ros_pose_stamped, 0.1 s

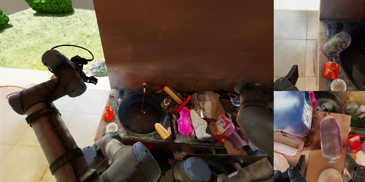R 298 -753 196, -27 -4 -96, -16 99 0, 68. L 378 365 421, 48 -2 -88, 1 -100 3, 87. Camera -121 25 931, 67 4 -74, 8 -100 2
right_pose: {position: {x: 0.2982, y: -0.7533, z: 0.1959}, orientation: {x: 0.082, y: -0.987, z: 0.010, w: 0.135}}
right_gripper: {position: 0.0676}
left_pose: {position: {x: 0.3780, y: 0.3650, z: 0.4207}, orientation: {x: 0.969, y: 0.010, z: 0.247, w: 0.011}}
left_gripper: {position: 0.0870}

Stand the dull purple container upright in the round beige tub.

right_pose: {position: {x: 0.2845, y: -0.7349, z: 0.1843}, orientation: {x: 0.109, y: -0.985, z: 0.010, w: 0.134}}
right_gripper: {position: 0.0680}
left_gripper: {position: 0.0876}
